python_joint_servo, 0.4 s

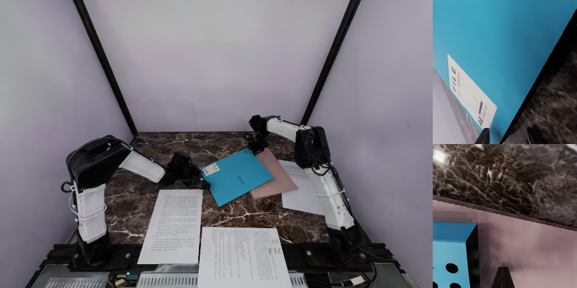R joints 23 144 127 -62 0 -7, 496 -214 31, 16 7 -98, 46 -89 1, 0. L joints -40 112 50 22 2 93, 354 91 22, 54 -52 -67, -48 46 -75, 31. Camera -165 3 675, 76 0 -65, 0 -100 -1
right.servo_j([0.406, 2.509, 2.213, -1.087, -0.004, -0.119])
right.gripper.move(0.000)
left.servo_j([-0.703, 1.956, 0.877, 0.381, 0.038, 1.623])
left.gripper.move(0.031)

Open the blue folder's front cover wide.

right.servo_j([0.423, 2.474, 2.170, -1.068, -0.015, -0.097])
left.servo_j([-0.712, 1.956, 0.909, 0.363, 0.026, 1.607])
